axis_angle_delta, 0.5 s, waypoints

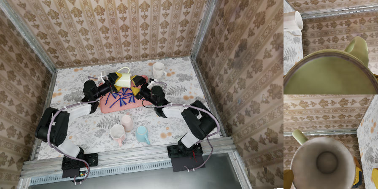R 352 -36 231, 72 69 3, 0 4 -100, 92. L 377 30 245, 50 -87 3, -9 -1 100, 79. Camera -192 -49 961, 54 -4 -84, -10 -100 -2

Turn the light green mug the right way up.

right position: 0.8 1.8 1.4; rotation: 0.40 -0.82 0.42 2.5; gripper: 9.3
left position: -0.5 -0.5 0.0; rotation: -0.01 0.01 -1.00 1.8; gripper: 3.7
